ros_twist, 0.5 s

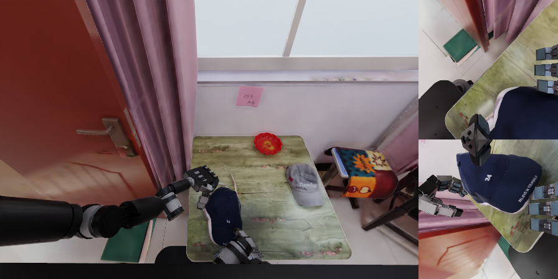R 294 -92 140, 90 41 -14, 36 -52 77, 105, tips -112 -44 143, -154 -165 130, -127 -185 134, -101 -204 127. L 475 47 148, -39 37 -84, 91 1 -42, 114, tips -111 41 144, -162 176 127, -136 197 129, -110 216 121. Base. Camera 43 -2 1088, 66 1 -75, 1 -100 0

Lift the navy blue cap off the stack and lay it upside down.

right_twist: {linear: {x: 0.007, y: 0.005, z: 0.002}, angular: {x: 0.00, y: 0.00, z: 0.00}}
right_gripper: {position: 0.104}
right_thumb: {thumb_x: 0.000, thumb_y: 0.000, thumb_z: 0.000}
right_index: {index_x: -0.002, index_y: -0.001, index_z: -0.008}
right_middle: {middle_x: 0.000, middle_y: 0.000, middle_z: 0.000}
right_ring: {ring_x: 0.000, ring_y: 0.000, ring_z: 0.000}
left_twist: {linear: {x: 0.000, y: 0.000, z: 0.000}, angular: {x: 0.00, y: 0.00, z: 0.00}}
left_gripper: {position: 0.114}
left_thumb: {thumb_x: 0.000, thumb_y: 0.000, thumb_z: 0.000}
left_index: {index_x: 0.000, index_y: 0.000, index_z: 0.000}
left_middle: {middle_x: 0.000, middle_y: 0.000, middle_z: 0.000}
left_ring: {ring_x: 0.000, ring_y: 0.000, ring_z: 0.000}
cmd_vel: {linear: {x: 0.000, y: 0.000}, angular: {z: 0.000}}
